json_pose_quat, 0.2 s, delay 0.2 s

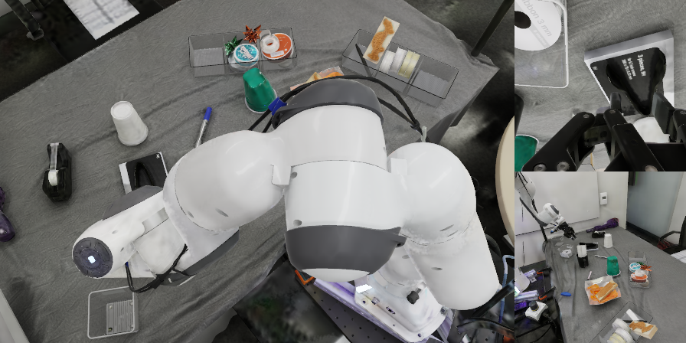R 471 339 116, 43 -34 -84, 65 76 2, 33. Camera 14 371 1055, 35 -29 -89, -65 -76 -1
{"arm": {"position": [0.471, 0.339, 0.116], "rotation": [0.272, 0.335, 0.898, -0.089], "gripper": 0.033}}

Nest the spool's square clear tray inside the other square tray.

{"arm": {"position": [0.399, 0.314, 0.122], "rotation": [0.285, 0.364, 0.883, -0.078], "gripper": 0.034}}
